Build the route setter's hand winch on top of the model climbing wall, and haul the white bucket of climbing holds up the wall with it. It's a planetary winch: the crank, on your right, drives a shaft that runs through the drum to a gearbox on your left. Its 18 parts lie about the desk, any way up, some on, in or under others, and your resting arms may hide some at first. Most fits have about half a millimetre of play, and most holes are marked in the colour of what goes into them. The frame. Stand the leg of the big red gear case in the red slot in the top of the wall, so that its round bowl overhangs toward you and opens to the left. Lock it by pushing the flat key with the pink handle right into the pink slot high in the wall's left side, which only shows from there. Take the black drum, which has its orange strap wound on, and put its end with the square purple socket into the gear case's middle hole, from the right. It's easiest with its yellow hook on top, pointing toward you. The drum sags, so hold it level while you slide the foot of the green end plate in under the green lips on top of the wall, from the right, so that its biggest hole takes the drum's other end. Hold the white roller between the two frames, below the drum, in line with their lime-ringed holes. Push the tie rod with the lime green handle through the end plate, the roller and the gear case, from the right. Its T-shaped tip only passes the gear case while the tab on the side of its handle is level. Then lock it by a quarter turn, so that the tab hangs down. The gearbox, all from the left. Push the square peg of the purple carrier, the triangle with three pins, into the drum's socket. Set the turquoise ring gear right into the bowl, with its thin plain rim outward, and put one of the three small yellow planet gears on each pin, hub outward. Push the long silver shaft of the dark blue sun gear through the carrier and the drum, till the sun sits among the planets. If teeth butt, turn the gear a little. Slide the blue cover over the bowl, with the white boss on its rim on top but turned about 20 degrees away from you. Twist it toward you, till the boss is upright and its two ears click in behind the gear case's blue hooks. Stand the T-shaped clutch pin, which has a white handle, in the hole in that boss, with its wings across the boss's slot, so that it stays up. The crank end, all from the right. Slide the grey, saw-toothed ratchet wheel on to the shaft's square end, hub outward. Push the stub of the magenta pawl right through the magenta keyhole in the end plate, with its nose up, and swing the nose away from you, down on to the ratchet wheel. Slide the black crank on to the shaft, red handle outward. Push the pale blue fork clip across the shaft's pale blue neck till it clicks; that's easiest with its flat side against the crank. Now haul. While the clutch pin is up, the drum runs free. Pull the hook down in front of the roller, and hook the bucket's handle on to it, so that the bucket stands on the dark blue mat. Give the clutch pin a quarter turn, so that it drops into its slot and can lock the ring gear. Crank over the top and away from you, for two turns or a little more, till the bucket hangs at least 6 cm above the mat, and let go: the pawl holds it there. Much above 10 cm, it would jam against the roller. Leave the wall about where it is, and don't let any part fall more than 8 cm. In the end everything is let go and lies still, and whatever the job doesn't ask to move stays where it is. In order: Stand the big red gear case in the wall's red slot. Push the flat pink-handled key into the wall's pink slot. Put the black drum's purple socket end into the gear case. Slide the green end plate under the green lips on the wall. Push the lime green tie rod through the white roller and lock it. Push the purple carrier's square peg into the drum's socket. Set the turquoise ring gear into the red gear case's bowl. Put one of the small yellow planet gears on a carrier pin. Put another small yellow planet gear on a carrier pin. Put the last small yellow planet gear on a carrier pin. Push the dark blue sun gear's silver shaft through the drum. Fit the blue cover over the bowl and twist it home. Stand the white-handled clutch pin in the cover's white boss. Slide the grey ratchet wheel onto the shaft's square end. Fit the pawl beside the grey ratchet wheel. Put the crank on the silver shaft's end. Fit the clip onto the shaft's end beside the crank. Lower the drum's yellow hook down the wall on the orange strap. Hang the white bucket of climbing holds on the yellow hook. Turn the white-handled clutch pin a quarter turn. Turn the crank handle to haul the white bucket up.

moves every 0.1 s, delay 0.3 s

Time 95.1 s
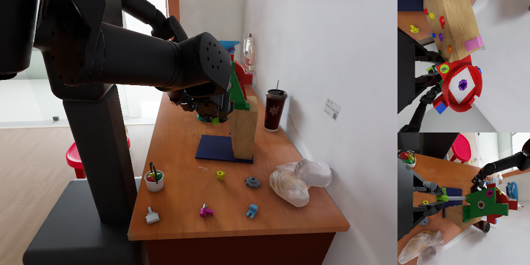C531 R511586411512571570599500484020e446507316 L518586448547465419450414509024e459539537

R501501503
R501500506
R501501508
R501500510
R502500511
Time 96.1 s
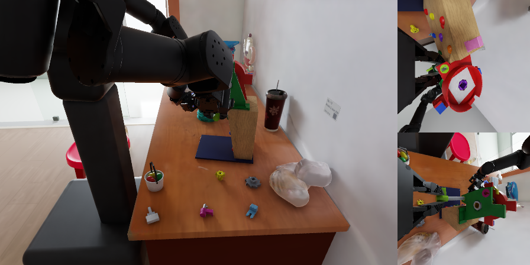C531 R512586417512571570599500484020e450509318 L518586448547465419450414509024e459539537

R502500512
R502500513499500499490
R502500512
R501499507
R501500502
hold
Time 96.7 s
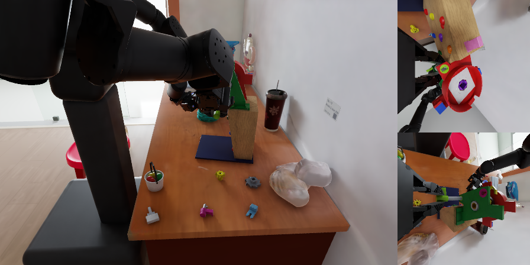C531 R513586421512571569599499483020e452510319 L518586448547465419450414509024e459539537

hold
R501500506
R502500511
R502500512
R502500511
R501500507
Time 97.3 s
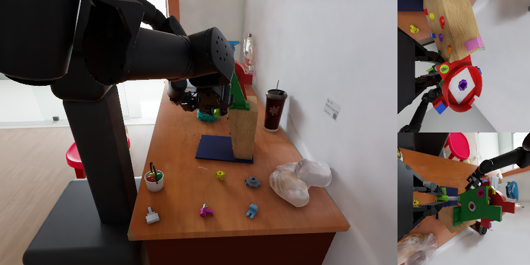C531 R513586423512571569599499483020e454510321 L518586448547465419450414509024e459539537

R501500502
hold
hold
L500500500500500500516
L500500500500500500516
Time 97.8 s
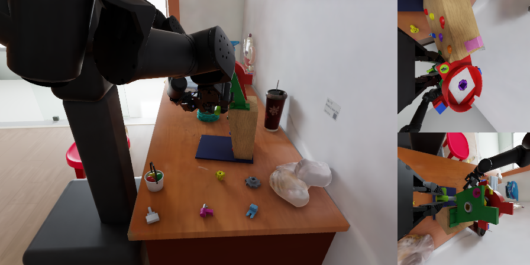C531 R513586427512571569599499483020e456511322 L518586448547465419450414509024e459539537

L500500500500500500513
L500500500500500500505
hold
hold
hold
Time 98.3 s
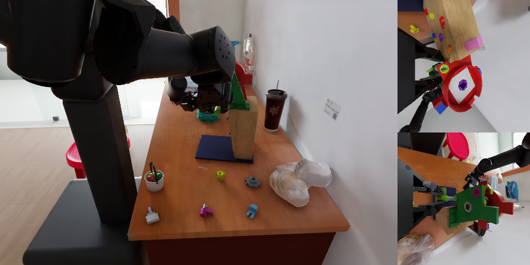C531 R514586427512571569599499483020e456511323 L518586448547465419450414509037e459539537

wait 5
R501500507
R502500513
R502500514
R502500511
R501500506
hold
hold
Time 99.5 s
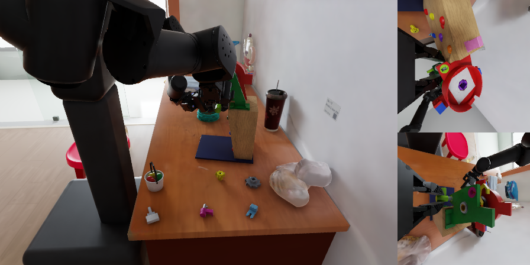C531 R514586431512571569599499484020e459513325 L518586448547465419450414509038e459539537

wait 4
R500500503
R501500505
R501500506
R501500506
R501500504
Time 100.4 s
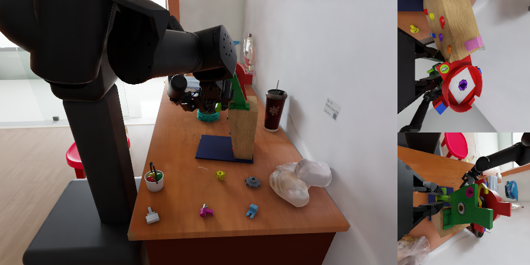C531 R515586433512571569599499483020e460513326 L518586448547465419450414509038e459539537

R501499503
hold
hold
hold
hold
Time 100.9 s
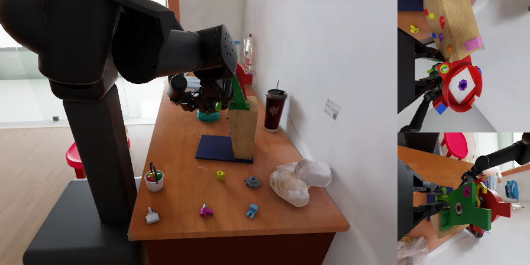C531 R515586435512572569599499483020e461514326 L518586448547465419450414509038e459539537

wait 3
R500499501498501491490
R499499500495502482490
R498499500495501477490
R498500500496500476490
R498500500496500476490
R498500500496500476490
R498501500496500476490
R498501500496501476490
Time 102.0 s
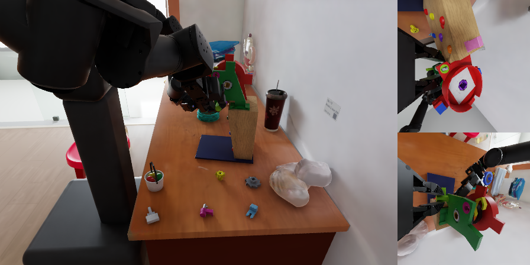C531 R515586435537568563592465483020e457515324 L518586448547465419450414509038e459539537

R498501500496501477490
R499501500496500477490
R499501500496500476490
R499501500496500476490
R499501500496500476490
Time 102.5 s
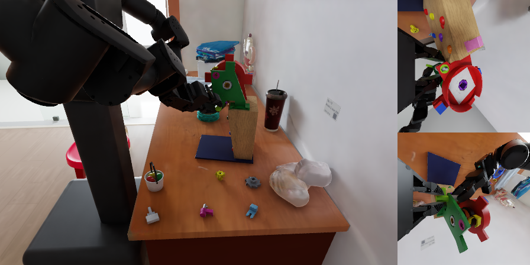C531 R514586435566547559565425487020e455521325 L518586448547465419450414509038e459539537

R499501500496500476490
R499501500496500476490
R499501500496500476490
R500501500496500479490
R500501500497500482490
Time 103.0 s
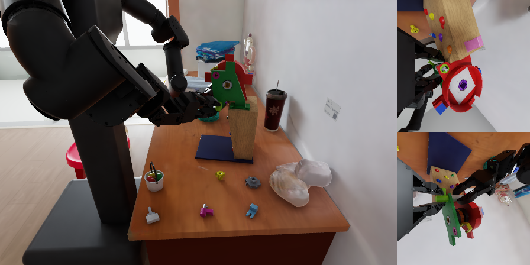C531 R514586435579522557531405493020e456529330 L518586448547465419450414509038e459539537

R500500500498500490490
R500500500499500497490
hold
hold
R500499500500501500516
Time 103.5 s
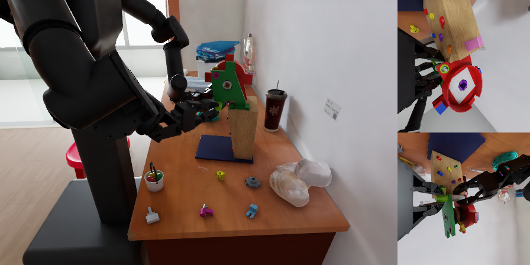C531 R514587435583501556503400497020e456536336 L518586448547465419450414509038e459539537

R500499500500501500516
R500499500500500500513
R498502499499500500506
R498503498
R499502498
R499502499
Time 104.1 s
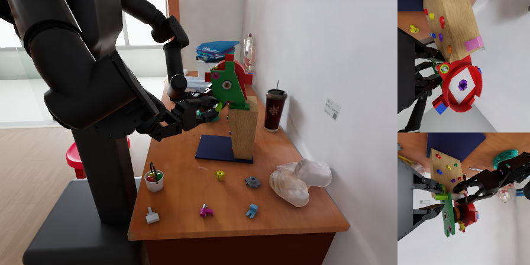C531 R514586435583500556502400497033e456536336 L518586448547465419450414509038e459539537

hold
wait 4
R493500495 L492504498500500500540
R486500490 L484508496500500500540
R477498484505500504500 L478516503505504497537
R471497480510501508500 L477521513511508494519
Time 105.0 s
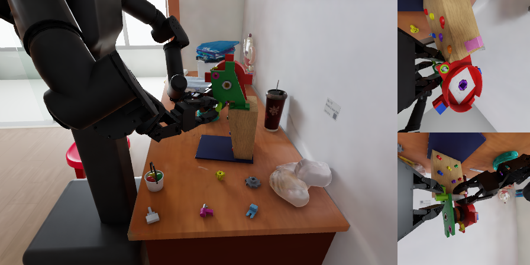C531 R514586434583501556503400498034e455536335 L518586448547465419450414508042e459539537

R474495481517502514500 L491521533519511490508
R480493485523503518500 L502517545524514487500
R487490486524504518500 L512514552526515485500
R489490488524504519500 L514513551526516485500
R490490489525504519500 L515512552526516485500
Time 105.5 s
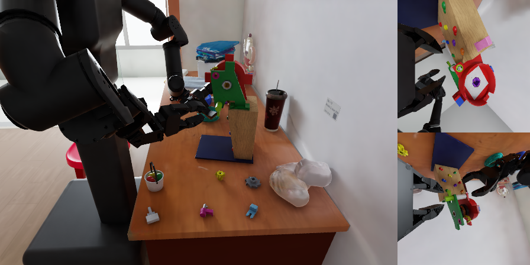C531 R501586425584505554522406475034e446531326 L509595457528480406440420499083e459535540

R490490488525504519500 L515511553526516485500
R490491488524504519500 L515511553526516486500
R490492488524504520500 L515512552526516486500
R490493488524504520500 L515511551525517485500e508485499
R490493487523504519500 L514511551525517485500e507487498
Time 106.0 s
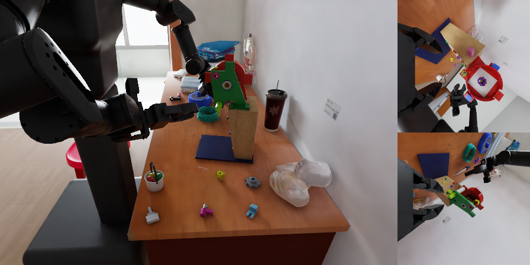C531 R496582419585512552546435439034e438524319 L514601480500518402421440489083e465521545

R491494489521504517500 L516510551525516485500
R491496490518503515500 L516510550525516485500
R493497493513502511500 L515510551525516486500
R496498494509502508500 L514510551526517486500
R498498498505501504500 L514510551526517486500
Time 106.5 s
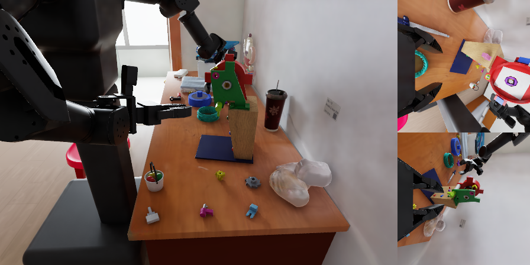C531 R490579414583519553556485419034e432518315 L519608506482562424406467495083e469513543

L514508551525517486500
L513508551525517486500
L512508550525517487500
L511509550525517487500e506478494
L511509550525517487500e505479493
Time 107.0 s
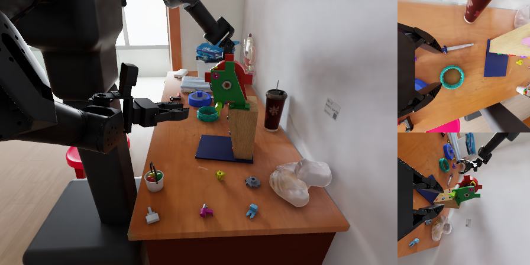C531 R489578412582522553555499416034e430516314 L526615532486593467402491515083e474504540

L510507541521515489500
L508506537519513491500
L504505529514510493500
L501504521510507495500
L500502511505503498500
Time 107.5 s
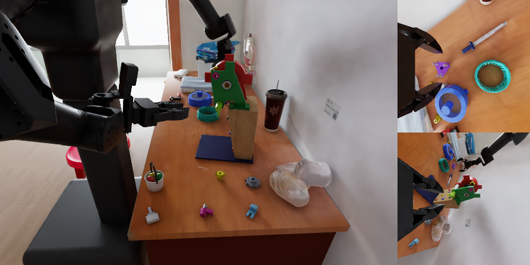C531 R489578412582522554555499416034e430516314 L534620559508598515411501545083e478494535

L499501503
hold
hold
hold
hold
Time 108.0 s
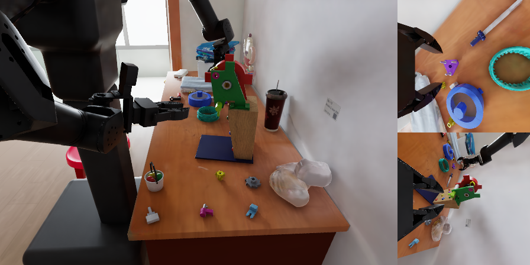C531 R489578412582522554555499416034e430516314 L534621564514596523413501550083e479494533

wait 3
L501507501
L502514502
L502520501
L503522502
L502520502
L502516502
L502514502
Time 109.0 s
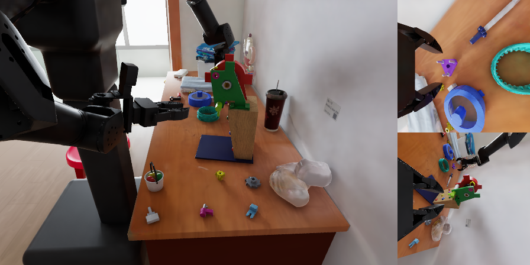C531 R489578412582522554555499416034e430516314 L535626565513596523414500550083e479499532

L501514502
L500513502
L501512501
L501507501
L500502500
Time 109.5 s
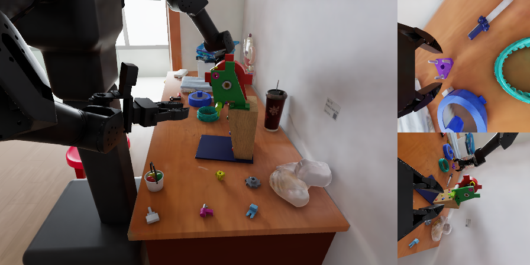C531 R489578412582522554555499416034e430516314 L536635566513596523414500550083e478510532

hold
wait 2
L501499500500499499494
L501499500500499499494
L501500500500500500487
L501500500500500500487
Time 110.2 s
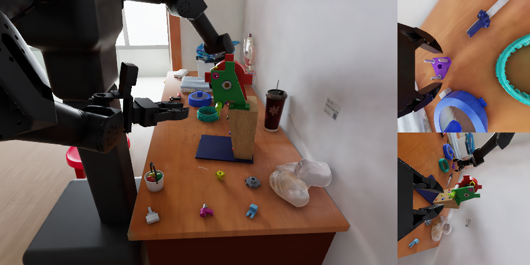C531 R489578412582522554555499416034e430516314 L536637567513596523413500550083e477514531

L499501500500500500487
L498501500500500500487
L500500501500500500487
L501499501500500500487
L500500501500500500487
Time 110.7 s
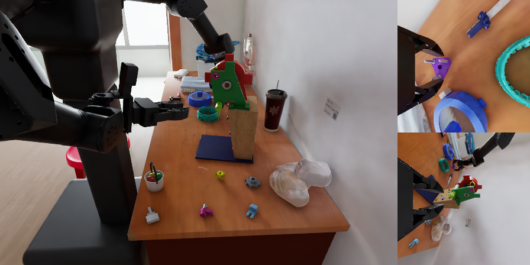C531 R489578412582522554555499416034e430516314 L536637566513596523413500550065e477513531

L498501500500500500494
L499501500500500500494
L500499500500500500494
L501499501500500500504
hold
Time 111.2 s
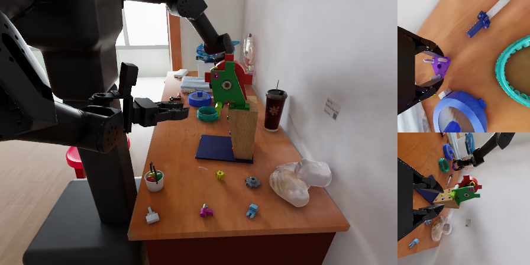C531 R489578412582522554555499416034e430516314 L536637566514596523413500550062e477513532

hold
hold
hold
L499492500
L499482500
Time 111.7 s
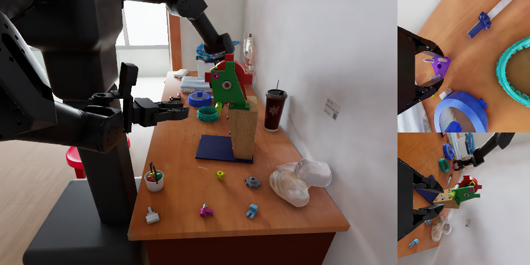C531 R489578412582522554555499416034e430516314 L536636567514596523413501550062e477512532

L502468492497500500500
L502461483493500501500
L500458466484499502500
L497459454478499504500
L499461446476499504500
L500464442475499504500
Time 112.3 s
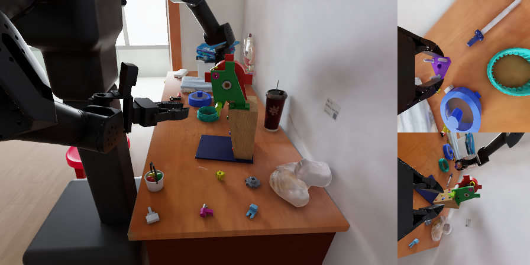C531 R489578412582522554555499416034e430516314 L535625561511598515413502550062e478500534

L500465442474499504500e488503518
L499466444474499504500e489510516
L499467441473498504500
L497469442474499504500
L495470443474499505500
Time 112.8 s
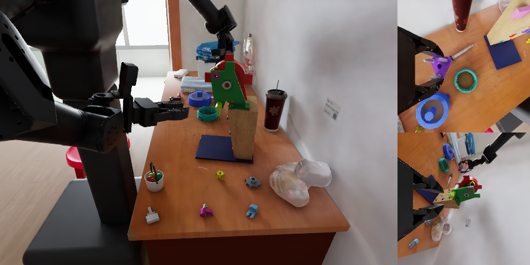C531 R489578412582522554555499416034e430516314 L531605529501594466411516543062e473495542

L495469443474499505500
L495469443474499505500
L493469442474499505500
L492470441474500505500
L492469441474500506500
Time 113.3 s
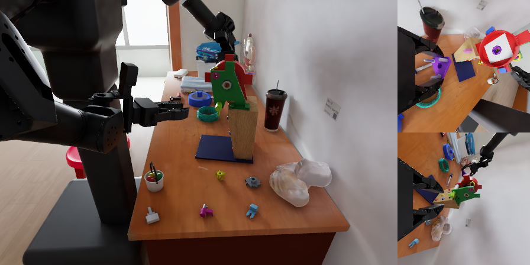C531 R489578412582522554555499416034e430516314 L530589502495571430409525532062e471502545

L493474446477500505500
L493477451481500504500e500517494
L494486463488500502500e500510496
L497491472493500501500
L498496486
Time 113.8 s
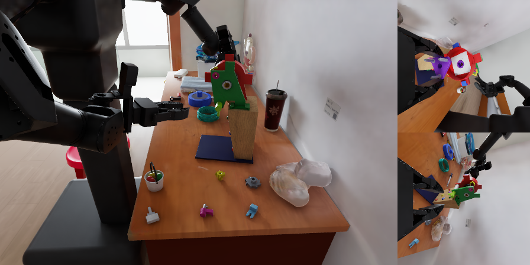C531 R489578412582522554555499416034e430516314 L526575474491534406406528519062e471511542

L499498494
hold
hold
L501499499
L501499499
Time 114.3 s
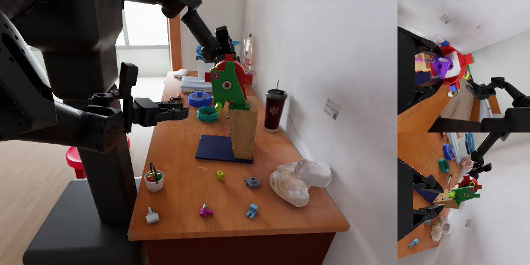C531 R489578412582522554555499416034e430516314 L525572465491525404405528516062e471513541

hold
L500498496499499499500
L499497494
L497497494
L499498495
L499500496
L498500497
L498500495
L499500494
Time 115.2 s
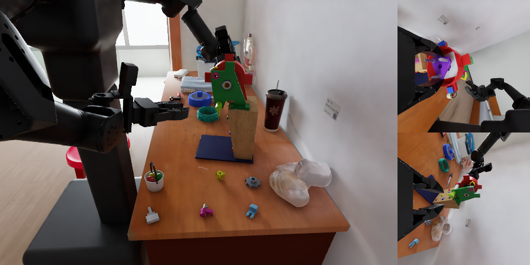C531 R489578412582522554555499416034e430516314 L525571463492524403405529515062e471512541

L499500495
L499499498
hold
hold
hold
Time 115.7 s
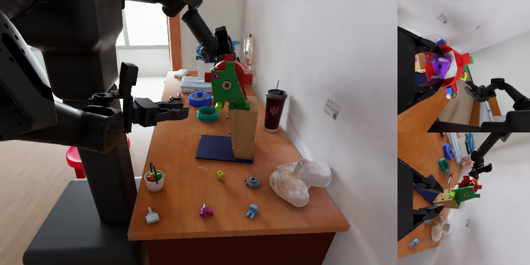C531 R489578412582522554555499416034e430516314 L525571461492524403405528515062e472511541

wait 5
L499500499500500503500
L499500499501499507500
L499499498501499506500
L499499499501500503500
L499499499500500499500
L499499498499500495500
L499499498498500492500
